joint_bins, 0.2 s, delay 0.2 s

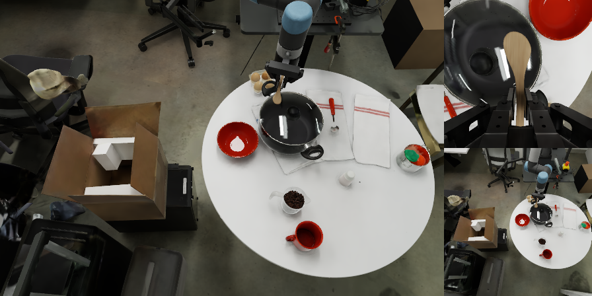R joints -205 -48 117 -158 -90 -9, 524 -100 256, -3 1 -100, -29 -96 -1, 11. Camera 1234 -305 1106, -47 0 -88, 0 100 0

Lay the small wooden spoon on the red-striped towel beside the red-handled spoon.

146 138 139 104 127 136 0
